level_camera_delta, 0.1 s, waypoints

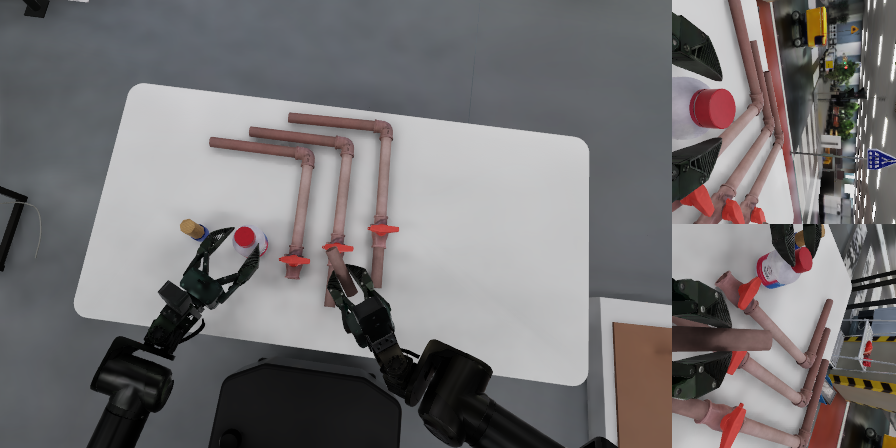R 14 853 77, -37 57 73, 89 0 45, 25. L -194 866 155, 54 23 81, 83 0 -55, 64. Camera 964, 0 98 21, 100 0 0

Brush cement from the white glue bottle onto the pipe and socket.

R500500500500500500475 L494498494500500500501
